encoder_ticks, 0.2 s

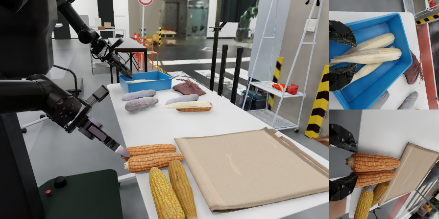R joints 29 -49 36 -132 -37 30 -74, 243 -291 20, 70 -40 -59, -4 -85 53, 53. L joints -40 98 -91 -106 76 -10 -2, 371 466 71, 68 -20 -71, -29 -96 0, 42. Camera 189 -874 426, 26 88 -40, 96 -28 0
2381,1486,2456,548,1625,2390,1205,53,1589,3167,1014,842,2913,1929,2028,42

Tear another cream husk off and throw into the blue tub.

2397,1469,2450,503,1612,2407,1179,54,1580,3202,1031,805,2920,1953,2024,42
